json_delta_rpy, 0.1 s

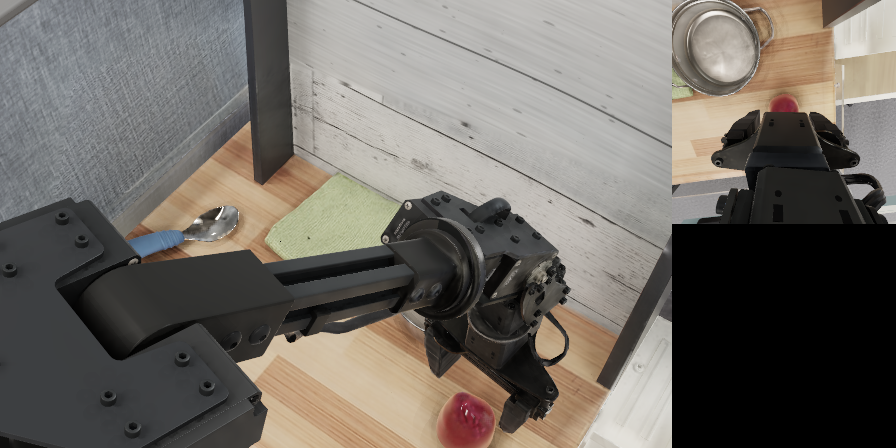R 311 -74 68, 1 -1 -100, -13 -99 1, 50. Camera 35 -158 612, 48 36 -80, 59 -80 0

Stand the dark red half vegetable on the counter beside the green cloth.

{"arm": {"position": {"x": 0.1, "y": -0.3, "z": -8.7}, "grip": 1.00}}
